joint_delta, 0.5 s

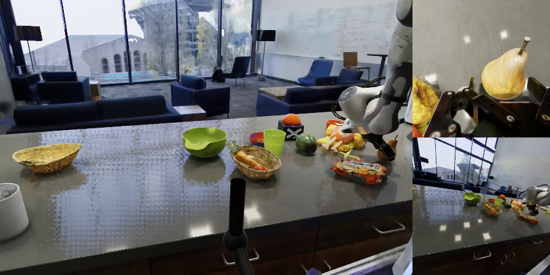R joints -16 14 -17 -135 -71 144 -38, 408 -373 29, -10 -66 -74, -93 32 -16, 88. Camera -257 660 475, 87 -34 -35, -36 -93 0

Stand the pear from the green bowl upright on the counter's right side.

R542367556454598383439501
